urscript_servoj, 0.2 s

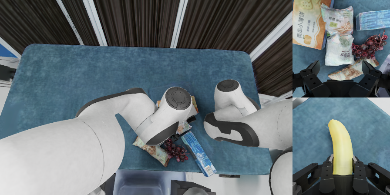R joints -26 9 13 -151 -42 140 109, 338 -381 50, -27 -35 -90, -77 63 -1, 32. L joints -8 -1 -40 -146 -3 144 -30, 306 -86 139, -2 -1 -100, -87 -50 2, 85. Camera 145 -21 868, 37 5 -93, 11 -99 -1
servoj([-0.4540, 0.1600, 0.2323, -2.6364, -0.7286, 2.4414, 1.8972]) # right
rq_move(160) # right
servoj([-0.1376, -0.0185, -0.6937, -2.5405, -0.0520, 2.5216, -0.5191]) # left
rq_move(0) # left

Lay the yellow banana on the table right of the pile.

servoj([-0.4491, 0.2030, 0.2206, -2.6061, -0.7924, 2.4448, 1.9563]) # right
rq_move(191) # right
servoj([-0.1292, -0.0063, -0.6995, -2.5367, -0.0183, 2.5334, -0.5489]) # left
